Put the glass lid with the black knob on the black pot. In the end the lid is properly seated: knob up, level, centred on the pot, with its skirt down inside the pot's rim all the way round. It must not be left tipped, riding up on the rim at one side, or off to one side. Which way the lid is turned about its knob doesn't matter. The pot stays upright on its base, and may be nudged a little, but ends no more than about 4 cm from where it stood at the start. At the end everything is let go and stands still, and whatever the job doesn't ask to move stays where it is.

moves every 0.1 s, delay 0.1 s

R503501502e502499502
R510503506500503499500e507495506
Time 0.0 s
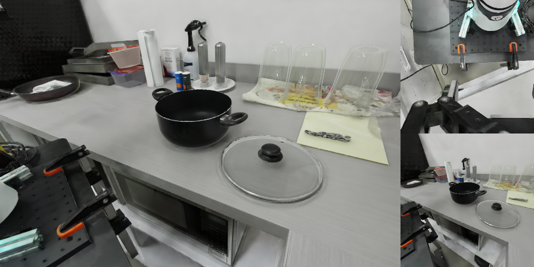C533 R442487330477595478438503579088e361420278

R523506513501506498500e515489514
R538510522501510496500e526482523
R553515529502514496500e539476533
R566521535502518496500e552473542
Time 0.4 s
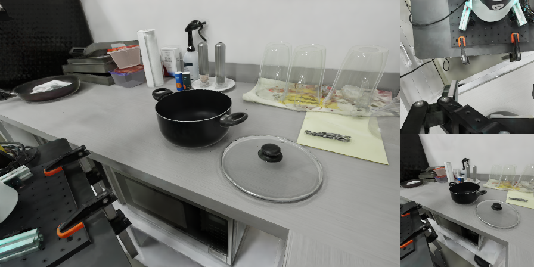C533 R450490334480596480443505582088e366417282

R578528538502522496500e564472550
R588537540502525496500e576475555
R596547539503527496500e586481558
R601557537503528496500e593489558
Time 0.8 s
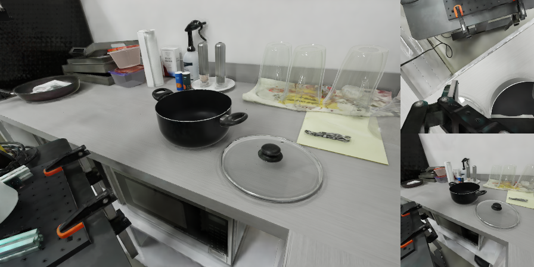C533 R473500344485598487463506593088e382411294

R604567532503530495500e598499557
R604575526502530495500e601509554
R600582519502530495500e600520549
R595586513502530495500e597529543
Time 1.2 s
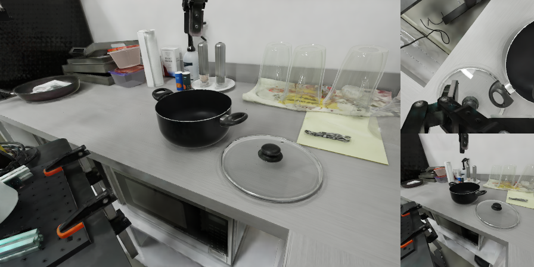C533 R502521352490599494491505599088e407411308

R588588506502529495500e591536537
R579587501502528495500e583541530
R569583497502525495500e574544524
R558575495502522495500e563543519
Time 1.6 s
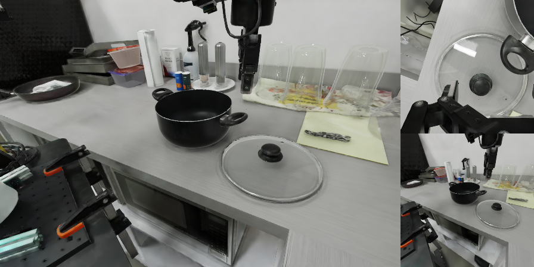C533 R525548351495600497518503598088e431420318

R547564494502519495500e551539514
R536550495502516496500e538532510
R525532497502511497500e525523506
R516516500502507499500e514513504
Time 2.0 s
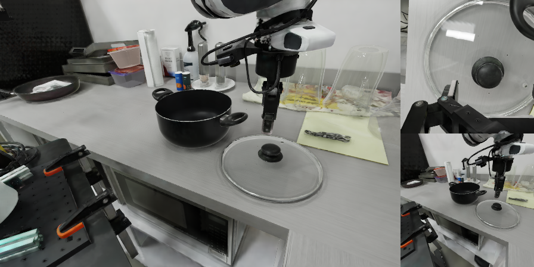C533 R536566348499600499533501594088e444429322

R510504502501505499500
R507499503501504500500
R504498502501503500500
R502499502
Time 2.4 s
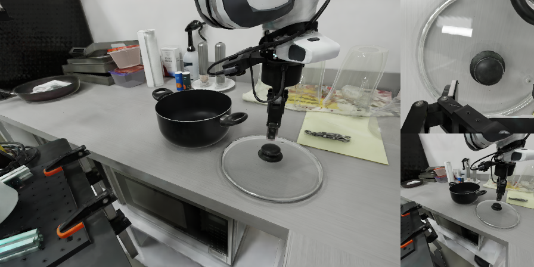C533 R538567349500600499535501594088e447432322

hold
hold
hold
hold
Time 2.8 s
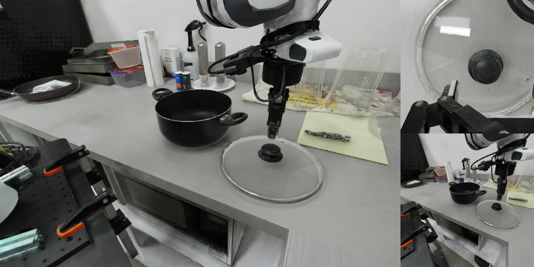C533 R539567349500600500537500593088e447432322

hold
hold
hold
hold
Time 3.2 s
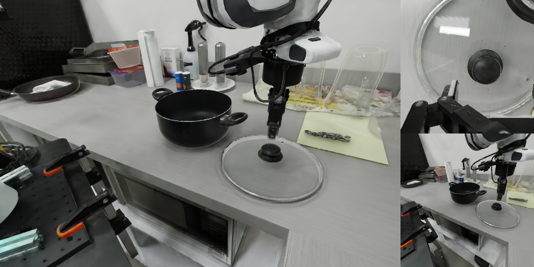C533 R539567349500600500537500593088e447432323

R500510498
R500519496
R501520497
R502522498
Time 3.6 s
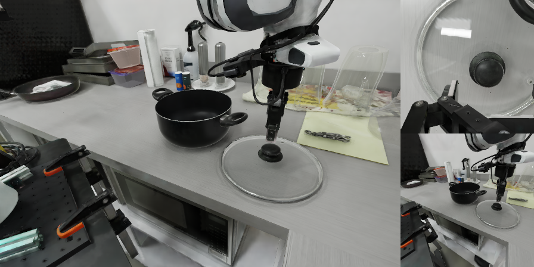C533 R538570348498600499537501593088e448433323

R505521499
R505519499
R506516499501499497500
R506513499501499497500
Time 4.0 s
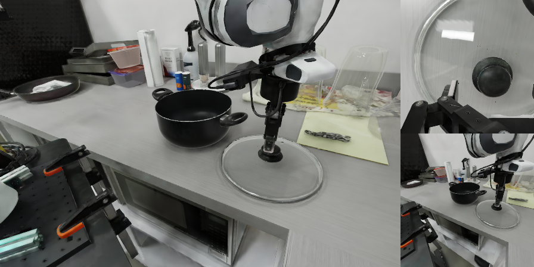C533 R538576348497600499538502593088e451436324

R505510500501499497500
R505509500
R505509500
R505510500
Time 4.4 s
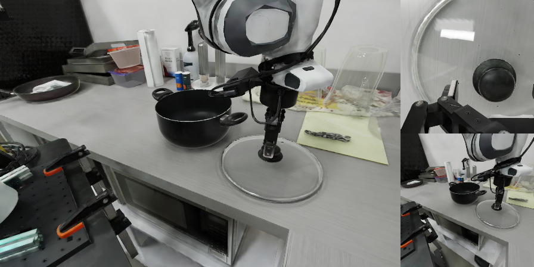C533 R538579348498600499538502593088e452438325

R505508500
R505506500
R504503501
R504501501
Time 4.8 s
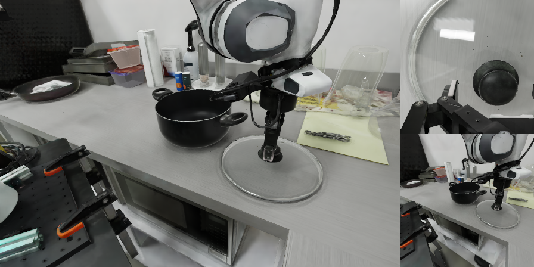C533 R538580348498600499538502593088e453439325

R504501501
R504501500
R502501500
hold
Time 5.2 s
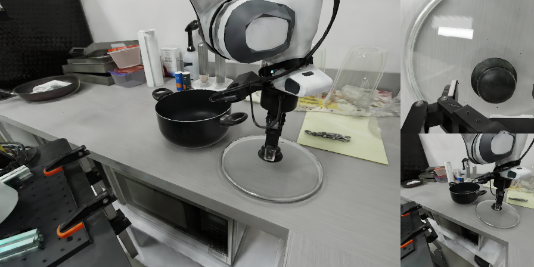C533 R539580348500600499538501593088e453439325

hold
hold
R498500500
R497500501
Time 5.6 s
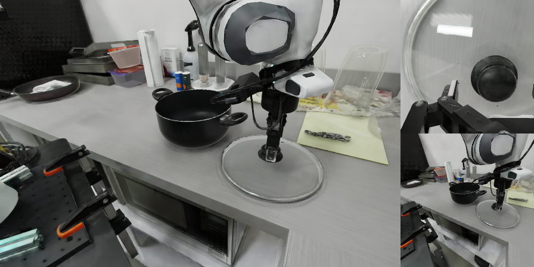C533 R539581347500600499537501593088e453439325

R498499501
R498499501
R499498500
R499498500
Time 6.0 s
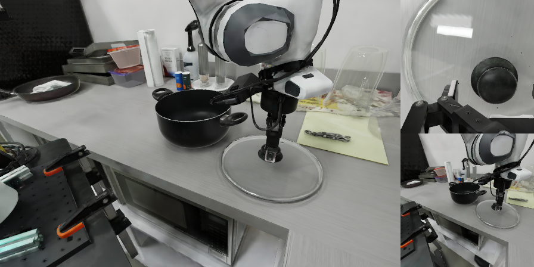C533 R539581348500600500537500593088e453439325

R499498500
R499498500500500500460
R499498500500500500460
R499498500500500500460
R499498500500500500460
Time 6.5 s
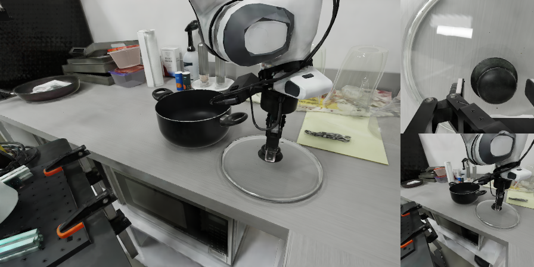C533 R539581348500600500537500593064e453439325

R499498500500500500460
R499498500500500500460
R499499499500500500460
R499499499500500500460
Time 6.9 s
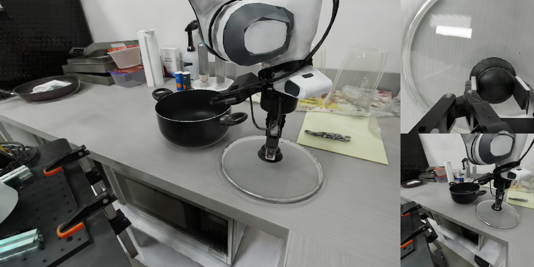C533 R539581348500600500537500593045e453439324

R500499499500500500460
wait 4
R505491497
R510484494
R522477489
R533472484
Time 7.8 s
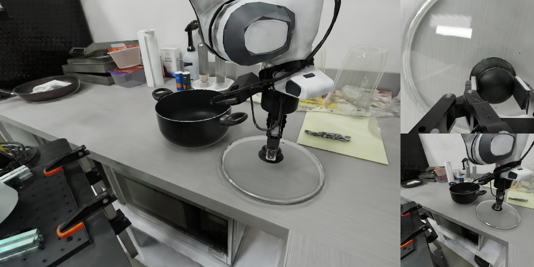C533 R540580346501600500537500593045e453439323

R534474485
R538474484500498501490
R540475484499495501490
R543475484499493502490
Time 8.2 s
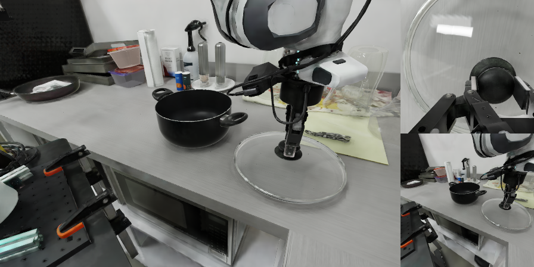C533 R549572340501600500535499594045e454439320

R535482490499494501490
R528468495499491501490
R520454499499487501490
R509439507499482501490
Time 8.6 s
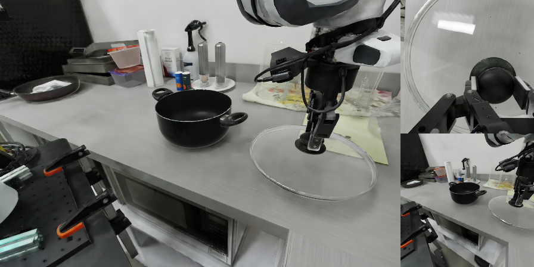C533 R556564336501600501527499596045e453437318

R499427511499479501490
R484436517498479501490
R474451521496480502490
R466468523495481502490
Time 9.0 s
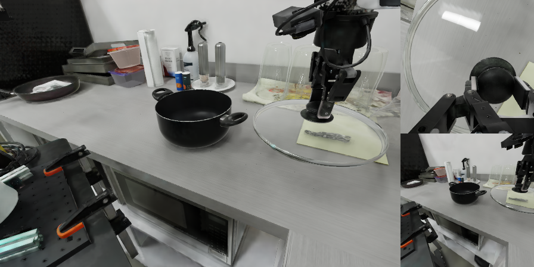C533 R555546342500600503507497600045e448432317

R471483515495487502490
R470490516495487501490
R469492516495485501490
R466490520495483501490
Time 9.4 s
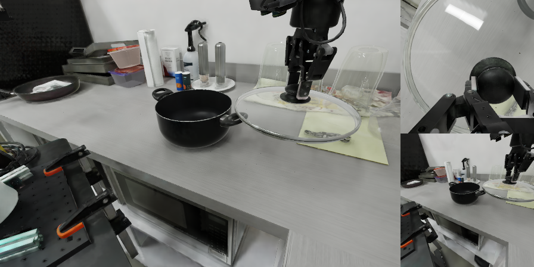C533 R545543350497600502492498600045e442427317

R476490515495488500490
R475490516495488500490
R473491518495486500490
R469492521496484500490
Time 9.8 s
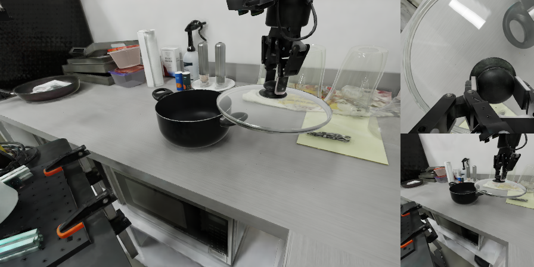C533 R536543357495600500478499598045e438424318

R477492515496488500490
R477492516496488500490
R476492517496486500490
R471492521496484500490
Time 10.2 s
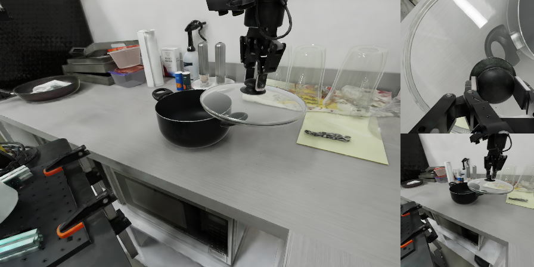C533 R527543364493600498465499594045e435422319

R478492517496488500490
R476491518496488500490
R475491519496487500490
R471492522495486500490
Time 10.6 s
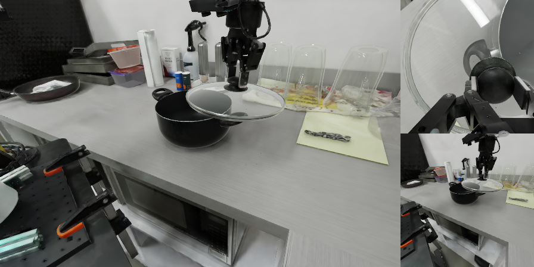C533 R517543371491600497453499588045e432421321

R478491516495489500490
R477492518496489500490
R476493519496489500490
R472494522496488501490
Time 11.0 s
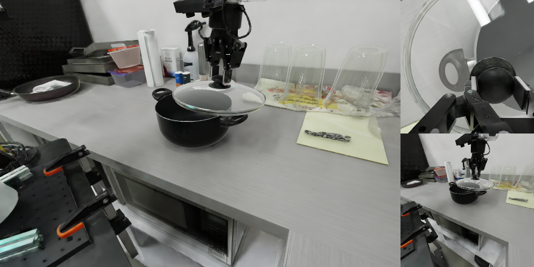C533 R508544378490599495443498582045e429420322

R479493516496491500490
R479493518496492500490
R480493517496492499490
R481493517497493499490
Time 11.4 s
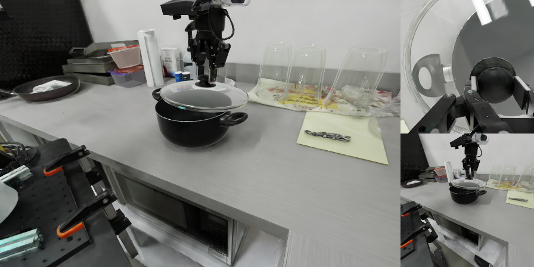C533 R499545385488599493436497577045e427419324

R483493515497494499490
R488493512497495499490
R492492509497497498490
R494492507497499498490
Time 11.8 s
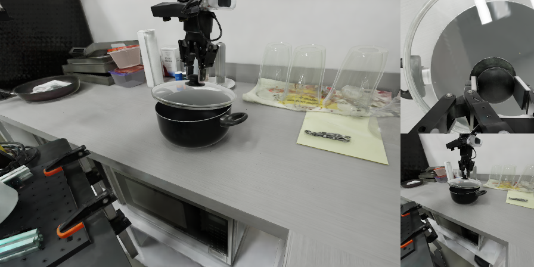C533 R492546390487599492432497573045e426419325

R496492506497500498490
R497491506497500498490
R498491506497501497490
R498491507497501497490
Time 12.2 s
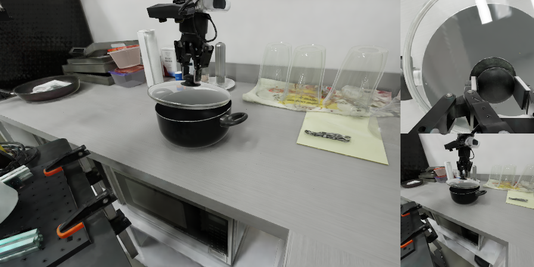C533 R490546392486599492430496571045e425419326

R497491507497502497490
R499491506497502497490
R501491504497502497490
R504490502497503497490
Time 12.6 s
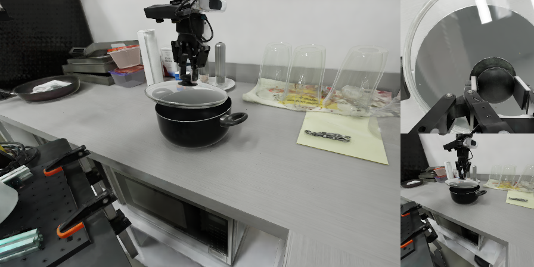C533 R487547393486599491430497571045e425419326

R505490501497503497490
R506490501497503497490
R505491501497502497490
R505493501
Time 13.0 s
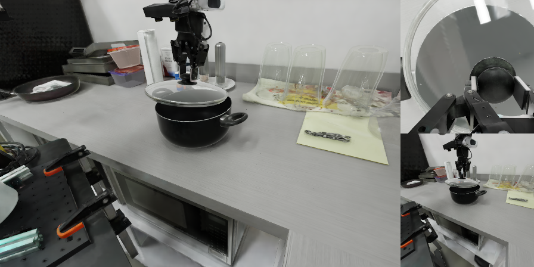C533 R488545393488599490431499573045e424418326

R504496501
R504499501
R503502500
R502503500
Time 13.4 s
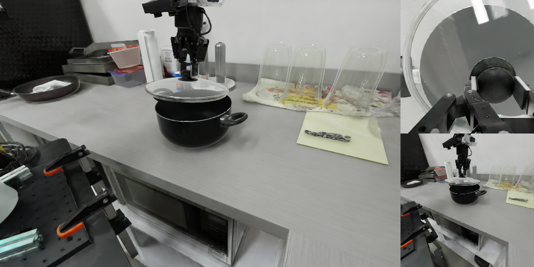C533 R488543393489599489432501573045e424418326

R501503501
R501503501
R500503502
R500503502
R501502502
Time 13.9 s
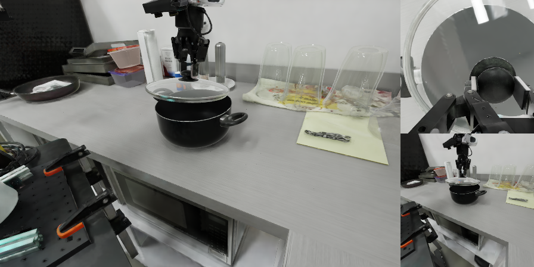C533 R488544393489599489432501573045e424418326

R501502501
hold
hold
hold
